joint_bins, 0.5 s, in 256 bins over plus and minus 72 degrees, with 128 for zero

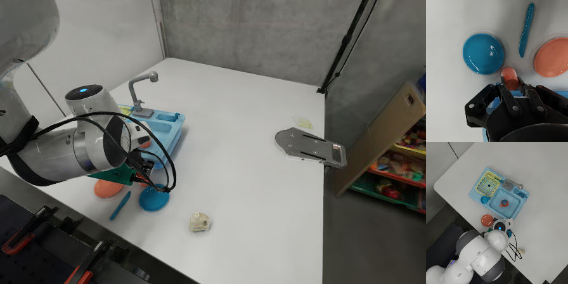R joints 1 40 -9 -142 -44 189 29, 434 6 43, 11 2 -99, -17 99 0, 35. Camera 203 -357 563, 65 27 -71, 40 -92 1

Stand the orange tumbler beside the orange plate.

143 115 124 115 131 128 139 1
